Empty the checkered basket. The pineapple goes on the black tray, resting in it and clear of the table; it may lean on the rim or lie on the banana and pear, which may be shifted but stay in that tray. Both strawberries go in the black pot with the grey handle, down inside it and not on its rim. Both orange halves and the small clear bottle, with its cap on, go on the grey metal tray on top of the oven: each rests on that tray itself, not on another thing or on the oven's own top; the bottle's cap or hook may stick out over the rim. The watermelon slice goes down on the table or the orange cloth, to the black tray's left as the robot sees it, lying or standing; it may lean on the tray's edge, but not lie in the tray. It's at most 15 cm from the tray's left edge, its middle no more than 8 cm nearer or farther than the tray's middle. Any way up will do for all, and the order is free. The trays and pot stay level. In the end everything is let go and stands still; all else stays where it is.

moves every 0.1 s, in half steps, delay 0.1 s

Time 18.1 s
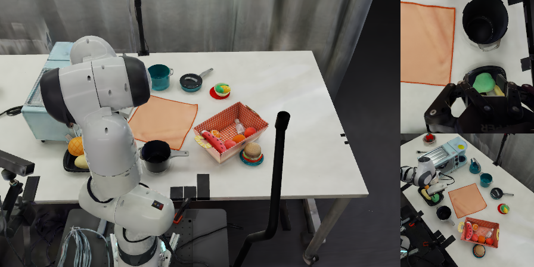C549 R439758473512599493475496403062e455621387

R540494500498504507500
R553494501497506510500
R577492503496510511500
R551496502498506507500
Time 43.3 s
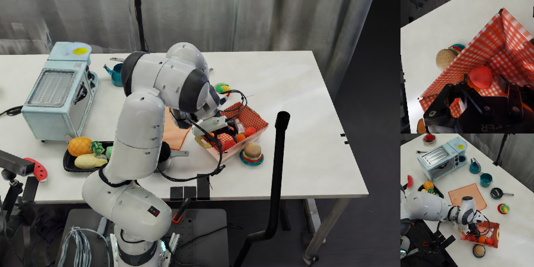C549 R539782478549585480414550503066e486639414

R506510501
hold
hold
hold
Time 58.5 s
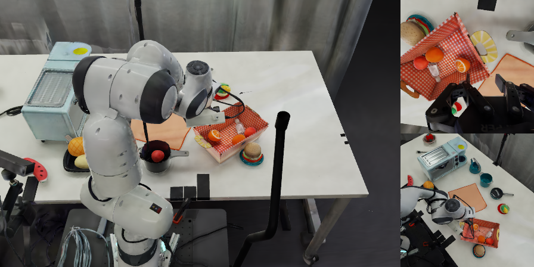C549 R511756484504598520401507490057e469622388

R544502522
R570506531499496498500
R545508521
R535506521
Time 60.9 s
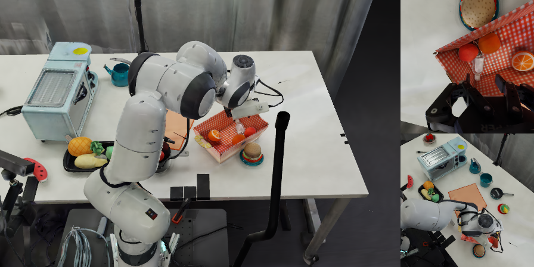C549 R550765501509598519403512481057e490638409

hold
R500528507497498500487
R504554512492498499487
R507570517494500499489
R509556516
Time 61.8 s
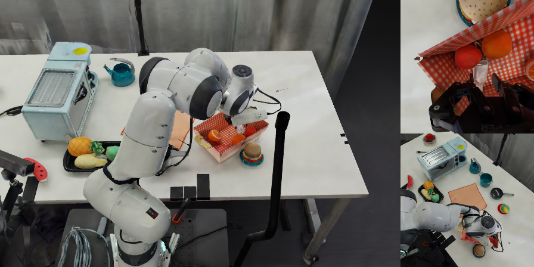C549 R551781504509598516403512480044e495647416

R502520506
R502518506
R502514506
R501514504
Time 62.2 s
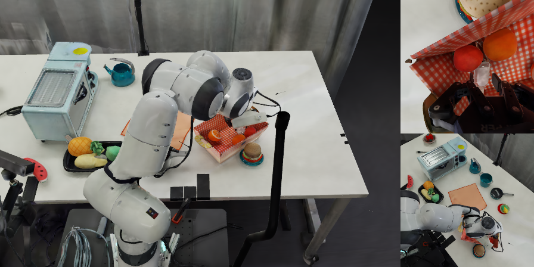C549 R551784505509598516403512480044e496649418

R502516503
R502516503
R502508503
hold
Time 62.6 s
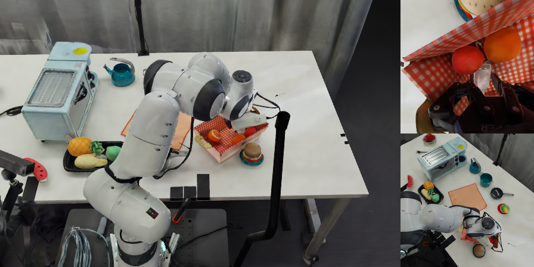C549 R552787505509598516403512480044e496651419

hold
hold
hold
R500500500497500500460
R500500500497500500460
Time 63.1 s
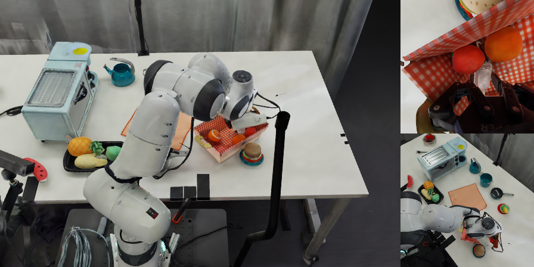C549 R552787505509598515403512480037e496651419

R500500503500500500460
R500500500500500500468
R502500499500500500473
R499500498500500500473
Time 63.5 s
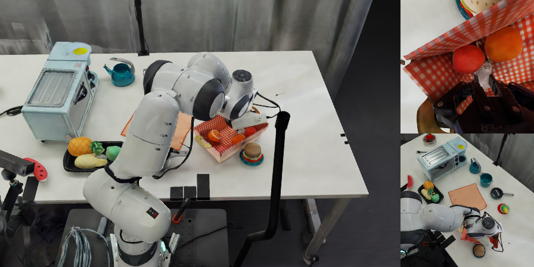C549 R552787506509598515403512480027e496650419

R491462502500500500473
R482426503
R466392505
R455392503498504501490
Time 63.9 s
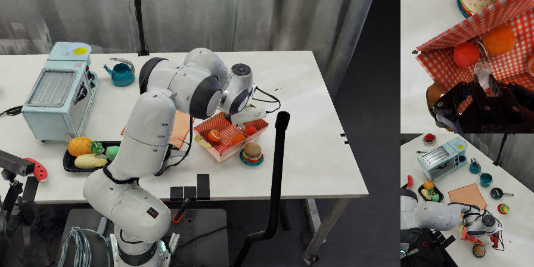C549 R549773507509598516403512480027e492644415

R447404502
R446408500500504500490
R438410501500506500490
R433412500498506501490
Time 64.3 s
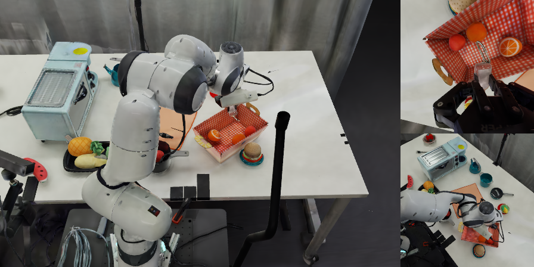C549 R537754508509598516402511483027e482633407

R421424504498506501490
R414434504
R418460503500504500490
R430476502
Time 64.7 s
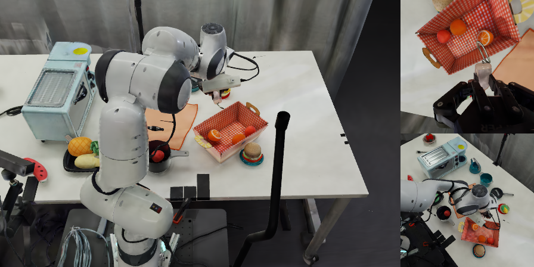C549 R519740509508599515401510486027e474627400

R438484503501504502490
R461486501
R456488500
R444494502500504500490
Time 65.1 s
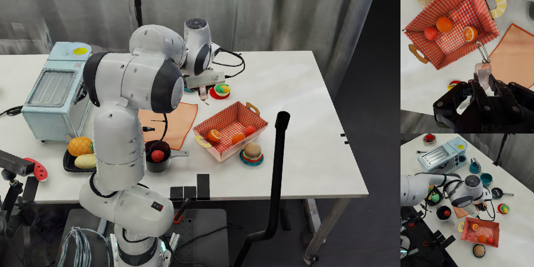C549 R510738510508599515401509488027e470625397

R422494505
R452492503
R463494500500502500490
R450496502500504500490
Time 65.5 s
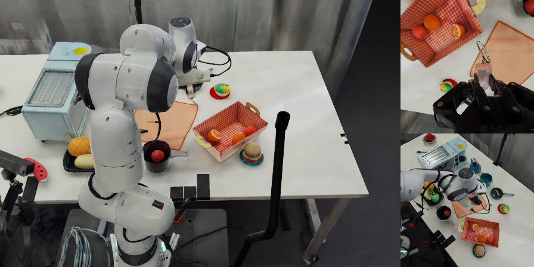C549 R496737511508599515401509490027e467624395

R422496505
R451494501
R463494500500504500490
R450494502
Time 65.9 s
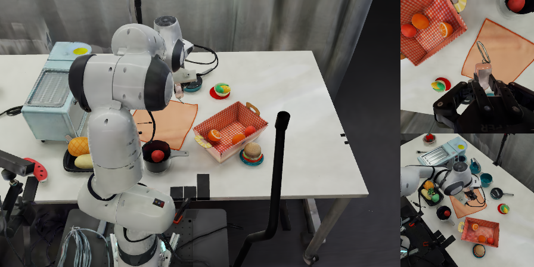C549 R486737511508599515401509492027e464623394

R422494505501502502490
R451494501
R463496500500504500490
R448496504
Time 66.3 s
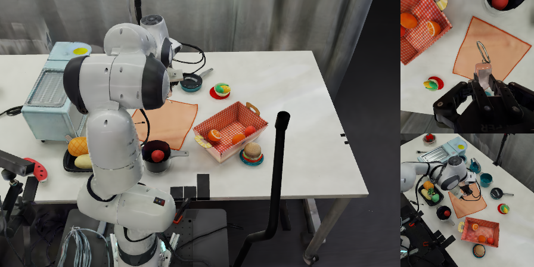C549 R473736512507599515401508494027e462623394

R422494508
R454494504
R464496504500504500490
R448496506
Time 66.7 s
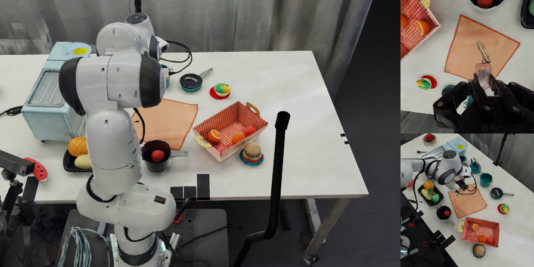C549 R463736513507599515400508495027e460623394

R422496508501504502490
R454496504
R464498504
R448496506
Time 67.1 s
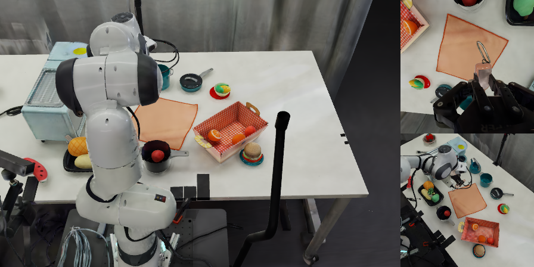C549 R452735514507599515400507497027e458623395

R422494508500504500490
R454496504
R462498506
R448498506
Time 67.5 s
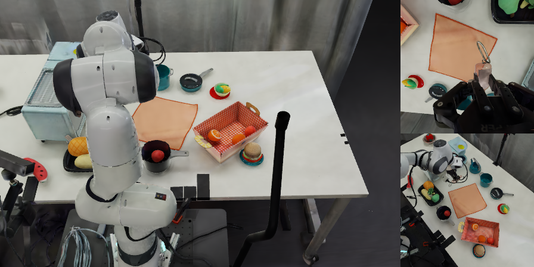C549 R440735515507599515400507498027e456624397

R422494508500502500490
R452494506
R462496508500504500490
R449498508
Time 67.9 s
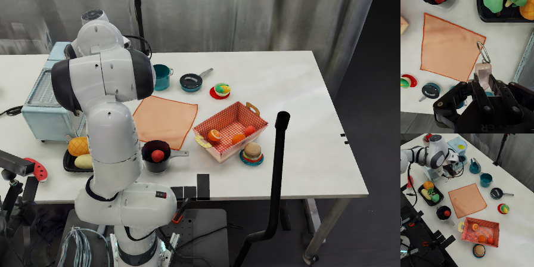C549 R426734516507599515400507500027e454626400

R422496505500502500490
R451496504
R460496507500504500490
R449496508
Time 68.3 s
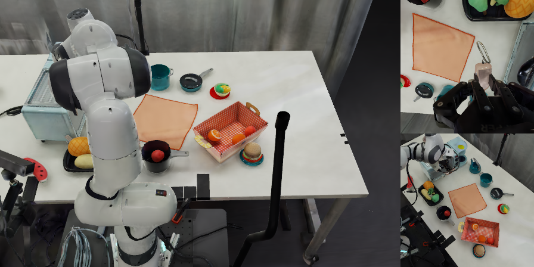C549 R416734517507599515400506502027e452627402

R423496507500502500490
R454496504
R460496507500504500490
R446496508
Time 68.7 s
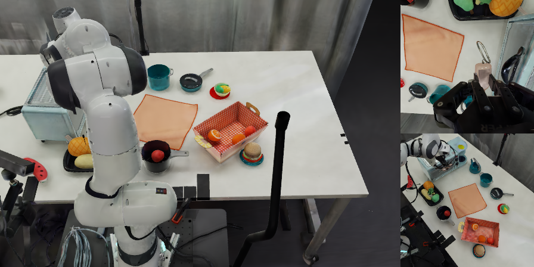C549 R405733517506599515400506503027e449629406

R420494507501502502490
R452496506
R463496507500502500490
R448496506500504500490
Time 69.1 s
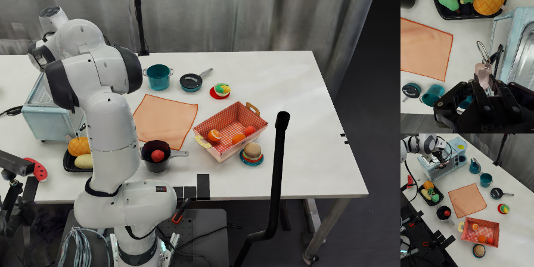C549 R393733518506599515400505504027e445632409

R420496507
R452496506
R462496508500502500490
R449494508500504500490
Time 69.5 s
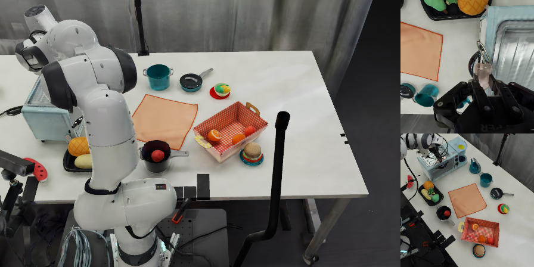C549 R382732519506599515400505506027e441636413

R422496505
R449496505
R459494508500504500490
R449494508
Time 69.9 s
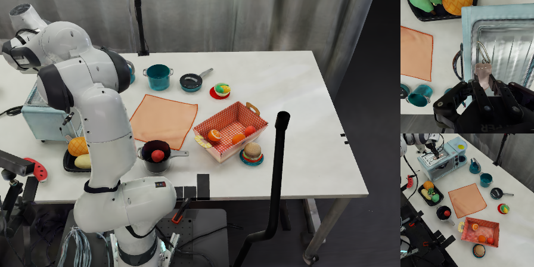C549 R368732520506599514400504508027e435642418

R431496504
R449498505500502500490
R470494510
R472494506
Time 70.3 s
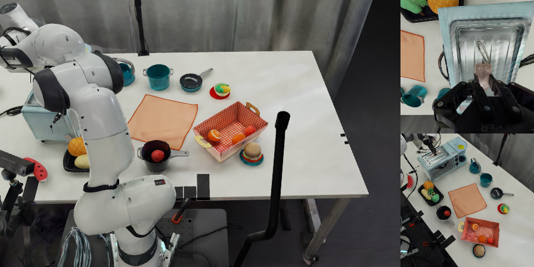C549 R359731521505599514400504509027e431646420

R467498499
R474498502500502500490
R484496505
R485496503
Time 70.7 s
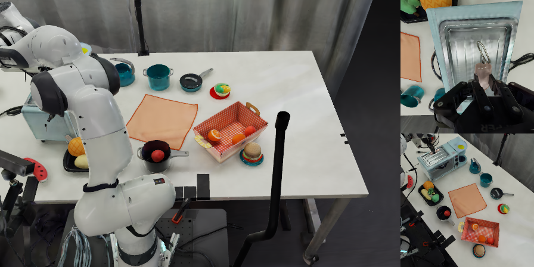C549 R354731521505599514401504510027e428649421

R483498500
R484498502
R485496503
R490496503
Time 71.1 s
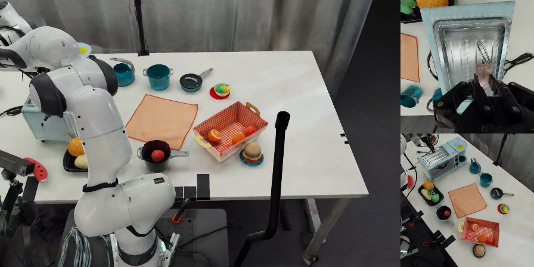C549 R350731522505599514401504510027e426651422

R496498501
R498498501
hold
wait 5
R502512499
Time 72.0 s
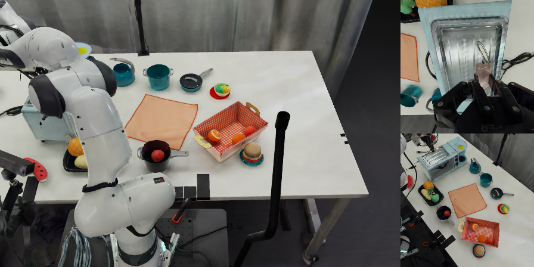C549 R350731522505599514401504510027e426652423

R502522499
R502526499
R500520500
R502514499
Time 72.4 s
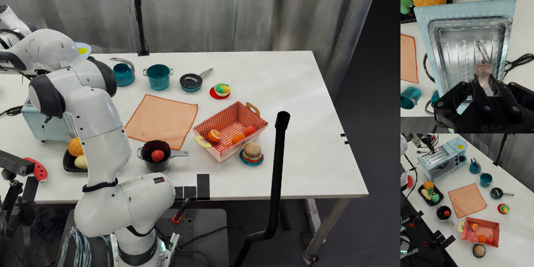C549 R350735521506599514401504510027e426653423

R502514499
R503514500
R501514502
R500510500
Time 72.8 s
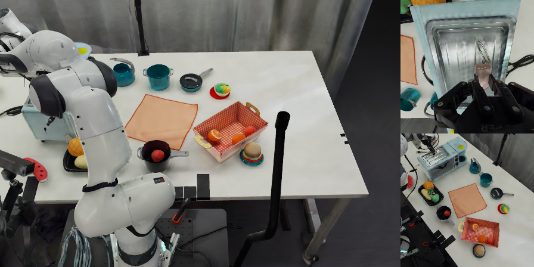C549 R351738521506599514401504510026e426653423

R500504500
hold
hold
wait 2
R502500499501500502518
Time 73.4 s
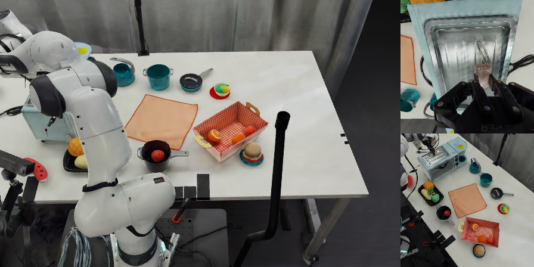C549 R350739522505599514401504510026e426653423

R500500497501500502518
R500500497500500500518
R499498498500500500511
R505474496
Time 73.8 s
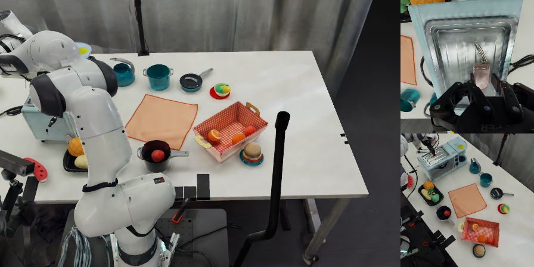C549 R351738521505599514401504510044e427651422

R511452492
R535452484497494500500
R553472481494488499500
R568502487494488502500
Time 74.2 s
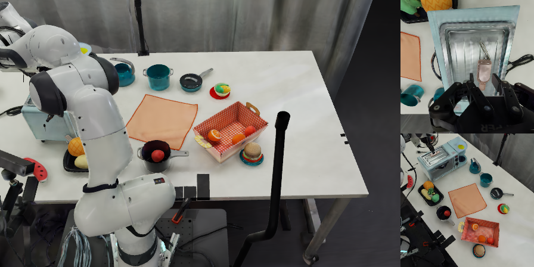C549 R359730519505599513400505505044e432645419

R568510487495488504500
R568514485496488501500
R542508489498492501500
R540508490497492502500
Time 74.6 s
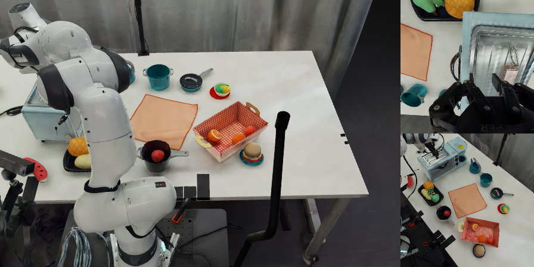C549 R370732517504599511400504498044e438639416

R553510488496488501500
R575512487494488502500
R547506490497492502500
R542506489497492502500
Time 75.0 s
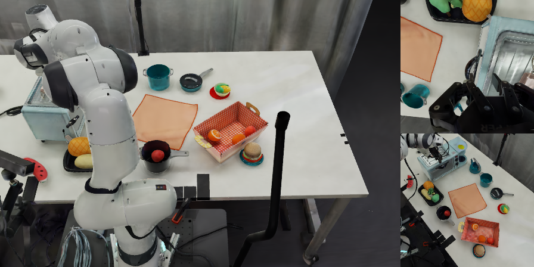C549 R382734516503600508401504490044e444635413

R552510486497488502500
R575512487497488502500
R551508492498492501500
R539508489496492501500
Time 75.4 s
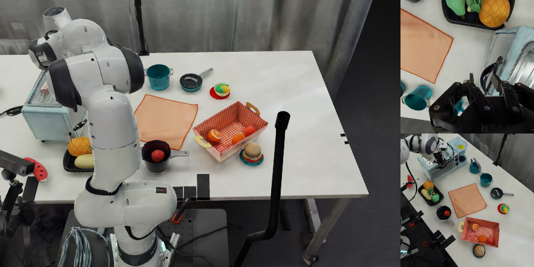C549 R395736514502600506402503483044e448632410

R551510488496488501500
R576510489496488501500
R551506492498492501500
R540506490497492502500
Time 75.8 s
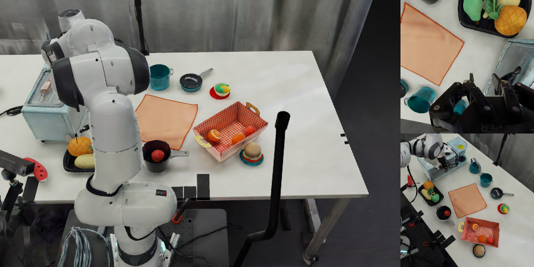C549 R406738512502600503403503474044e452630407

R552510489497490502500
R576512489496488501500
R550508490497492502500
R540506490497492502500
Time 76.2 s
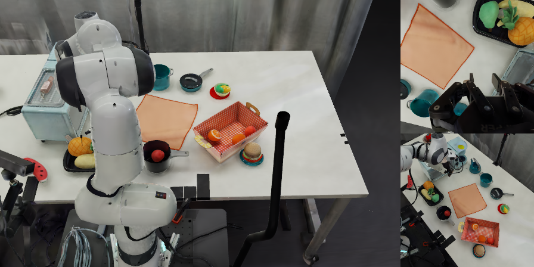C549 R418740510501600500406501467044e455628405

R554508490497488502500
R576512489496488501500
R550508493498492501500
R541506492498492501500
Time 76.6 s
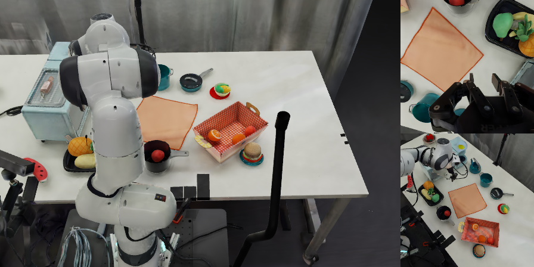C549 R430742509501600498408500461044e457627404

R552508486496490501500
R575510487496490501500
R550508493497492502500
R541506492498492501500
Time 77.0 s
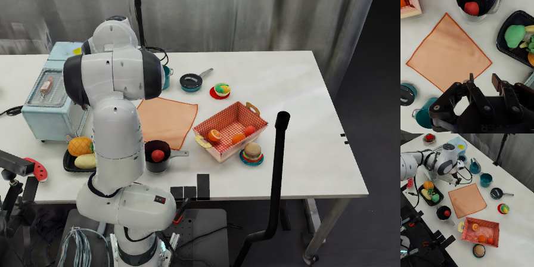C549 R442744507501600495411499454044e460627403

R554508490496488501500
R575512487496488501500
R551508492498492501500
R541508492498492501500
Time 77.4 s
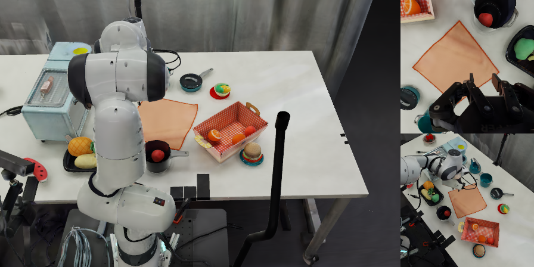C549 R454746505502600493415498448044e463627403

R553508491496490501500
R576510489496488501500
R551508495498492501500
R542510494497492500500
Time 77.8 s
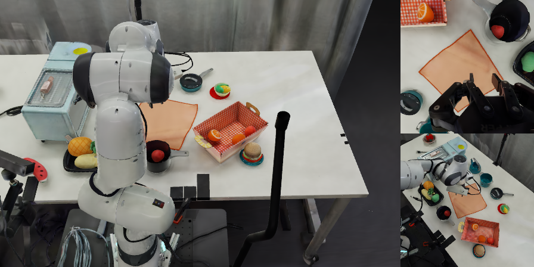C549 R466748503502600490419496441044e466627403

R554512492496488501500
R577514490496488501500
R552510496498492501500
R541506495497492500500
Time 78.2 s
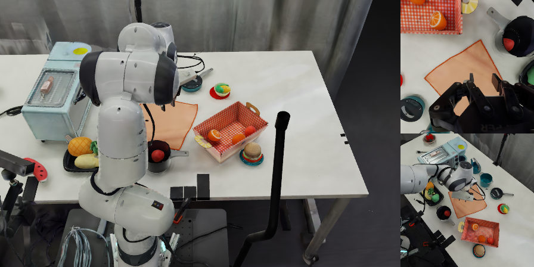C549 R478750501502599488423494436044e468628404

R551508492497490500500
R577512490496488501500
R554510495496492501500
R545508497496492501500
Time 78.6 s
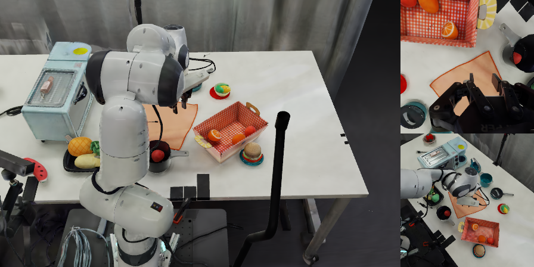C549 R490752499503599486428492431044e472629405

R552508494497488500500
R576512489497488500500
R552512494497492500500
R543510498496492501500
